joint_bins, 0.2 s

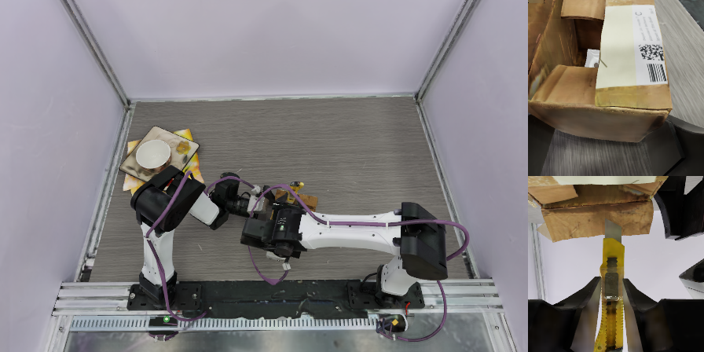R joints 76 93 68 -60 47 -92, 216 -51 179, 73 -11 -68, 21 98 7, 24. L joints -33 115 35 54 65 31, 220 -20 36, -20 -96 -18, -97 22 -11, 81. Camera -171 -2 956, 51 3 -86, 0 -100 -3

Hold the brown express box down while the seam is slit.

131 137 129 122 128 135 0 128 128 128 128 128 128 207
